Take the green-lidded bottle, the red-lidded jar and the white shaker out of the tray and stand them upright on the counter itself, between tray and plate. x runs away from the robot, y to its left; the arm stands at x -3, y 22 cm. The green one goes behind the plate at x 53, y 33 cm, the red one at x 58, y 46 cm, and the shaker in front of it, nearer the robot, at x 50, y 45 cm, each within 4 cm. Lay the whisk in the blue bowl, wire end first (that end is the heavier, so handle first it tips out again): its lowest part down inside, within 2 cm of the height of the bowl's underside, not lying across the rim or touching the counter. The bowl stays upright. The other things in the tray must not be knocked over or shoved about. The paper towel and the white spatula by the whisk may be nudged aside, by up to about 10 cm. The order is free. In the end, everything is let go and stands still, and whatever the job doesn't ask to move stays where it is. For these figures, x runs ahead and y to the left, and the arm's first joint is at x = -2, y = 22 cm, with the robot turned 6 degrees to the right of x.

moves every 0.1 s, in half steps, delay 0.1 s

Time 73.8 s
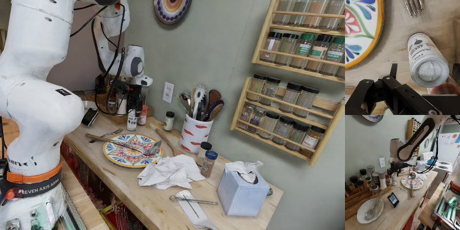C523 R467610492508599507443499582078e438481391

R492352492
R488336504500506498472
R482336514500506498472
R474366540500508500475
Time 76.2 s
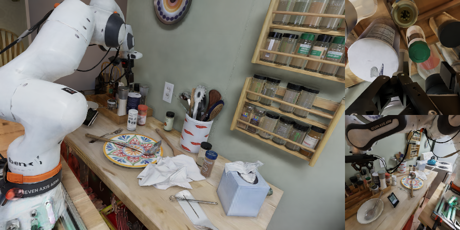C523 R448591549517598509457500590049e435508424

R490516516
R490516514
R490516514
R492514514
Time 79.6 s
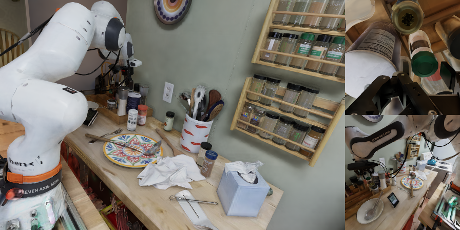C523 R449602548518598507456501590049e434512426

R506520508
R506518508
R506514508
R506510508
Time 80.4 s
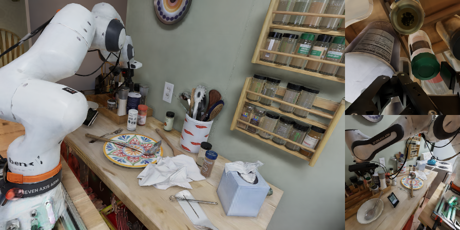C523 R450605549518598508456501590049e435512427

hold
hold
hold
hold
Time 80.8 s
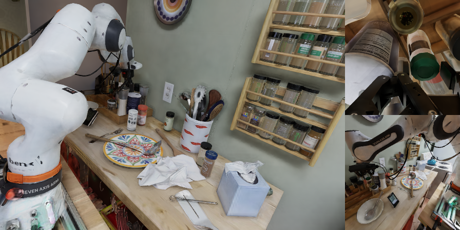C523 R450605549518598509456500590049e435513427

R500498500500500498460
R500498500500500498460
R500486500500500498460
R498474500500500498460
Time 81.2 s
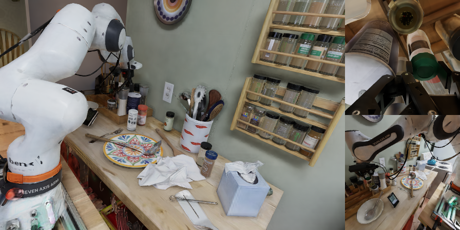C523 R450605549518598509456500590040e435512427

R498452500500500498460
R496430500500500498460
R496402500
R494380496
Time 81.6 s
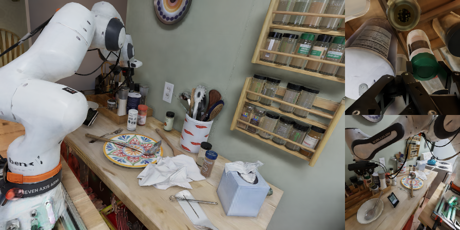C523 R450601550518598511456499590040e434511426

R494360494
R494348492
R492340492
R490336494
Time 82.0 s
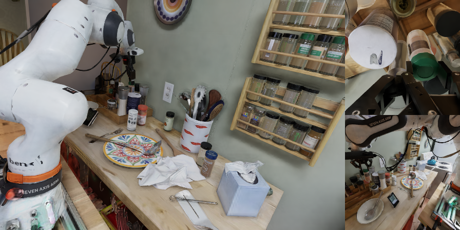C523 R450583550520597511456499590040e433508424

R488382496496500506490
R486430498496500506490
R488474498496500506490
R488496498496500506490
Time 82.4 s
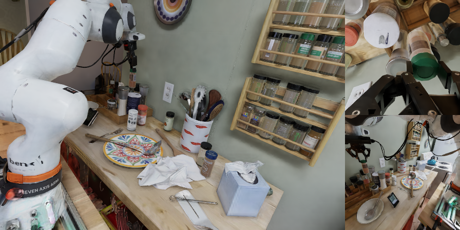C523 R450565550521597511456500590040e433506423

R488502500496500506490
R488500500496500506490
R492494502
R494492504
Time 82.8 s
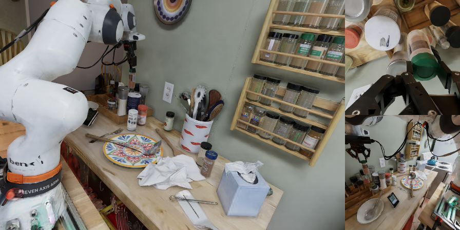C523 R450566549520598509456501590040e433507423

R498492504
R500496502
hold
hold
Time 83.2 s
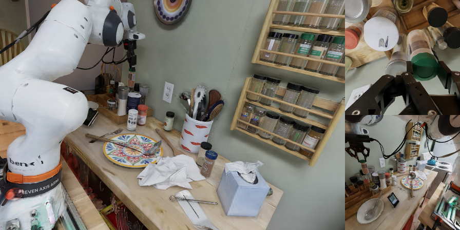C523 R449565550518598509456500590040e433509424

hold
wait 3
R512488474500494500490
R522478450500488500490
R547468408502476500490
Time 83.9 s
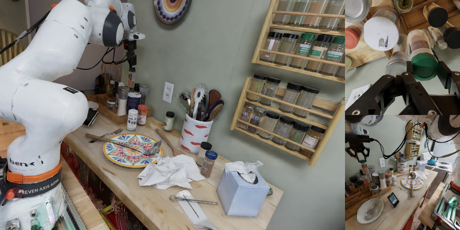C523 R449565550518598509454501589040e433507423

R565458372502468500490
R583468340502464500490
R589482318500462500490
R589502308500460502490
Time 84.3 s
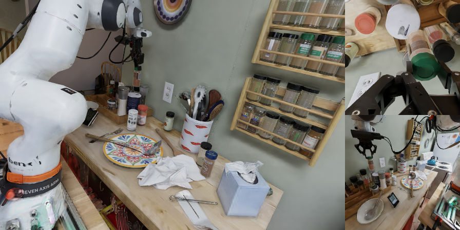C523 R461559539517598512442500581040e436494411

R585516308500458500490
R583520310502458500490
R583522316504458500490
R581518324504460500490
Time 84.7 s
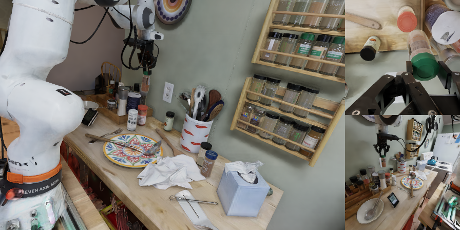C523 R477559516513598513427501568040e438481392

R577516332504460498490
R567522352506462498490
R555530370506464498490
R541546396506466498490
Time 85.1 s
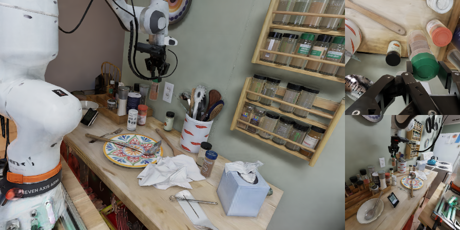C523 R491561494509598515415500553040e436475377

R530558416506468496490
R518580438506468496490
R510596452504468498490
R502614470504466498490
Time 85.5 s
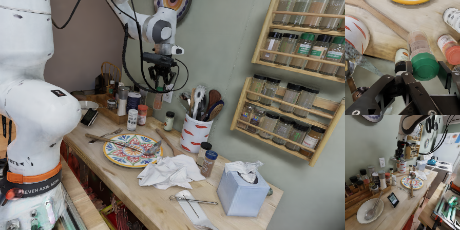C523 R497570483506598517407499538040e436474372

R496628484504466498490
R496626494504474496490
R496620498504482496490
R498598498504490496490
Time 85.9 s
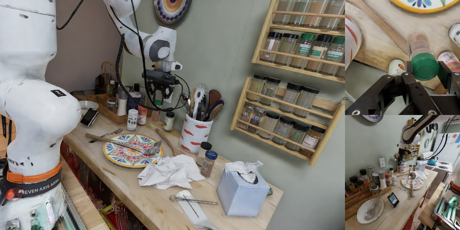C523 R497587481503598519403499523040e438475376

R498580498504494496490
R496556498
R494542498
R494532498
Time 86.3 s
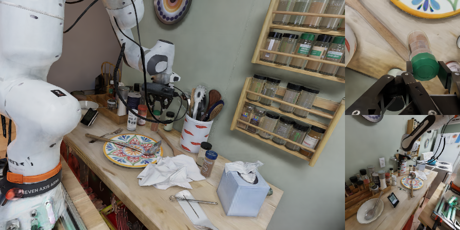C523 R498599481503598518402499521040e441477382

R492530498
R492530496
R490530496
R490528496
